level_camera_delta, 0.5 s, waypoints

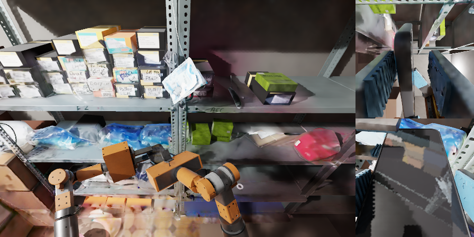R -57 484 384, -42 57 71, 86 -1 51, 72. L -114 487 426, 91 0 42, -1 -100 1, 30. Base. Camera 367, 0 59 81, 100 -1 0

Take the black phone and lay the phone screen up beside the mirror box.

R500500500500500500459 L500498500500500500511 B500500500
